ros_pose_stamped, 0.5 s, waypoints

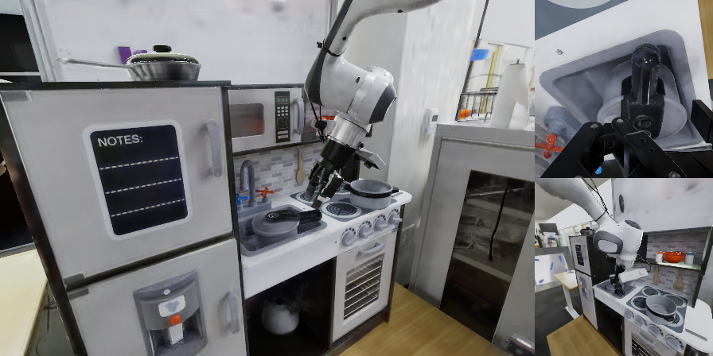R 630 -104 72, 21 40 -89, -91 41 -3, 60. Camera 157 332 342, 80 -51 -30, -55 -84 -4
pose: {position: {x: 0.6296, y: -0.1041, z: 0.0723}, orientation: {x: -0.532, y: 0.814, z: 0.113, w: 0.204}}
gripper: {position: 0.0601}

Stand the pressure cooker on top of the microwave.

pose: {position: {x: 0.6359, y: -0.1118, z: 0.0610}, orientation: {x: -0.540, y: 0.808, z: 0.111, w: 0.208}}
gripper: {position: 0.0603}
